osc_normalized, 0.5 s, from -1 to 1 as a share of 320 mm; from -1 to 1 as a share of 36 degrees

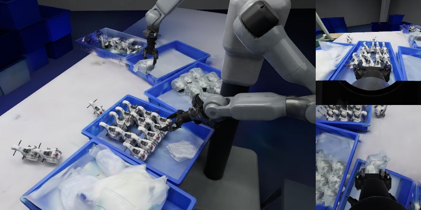R 528 -317 137, 3 14 -99, 98 -20 1, 62. L 286 223 150, 78 -11 -61, -15 -99 -1, 89. Camera 90 1039 923, 21 -76 -62, -96 -28 1

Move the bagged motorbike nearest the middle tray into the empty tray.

[-0.061, -0.173, -0.025, 0.003, -0.002, 0.003, 0.53, 0.000, 0.000, 0.000, 0.000, 0.000, 0.000, -1.00]
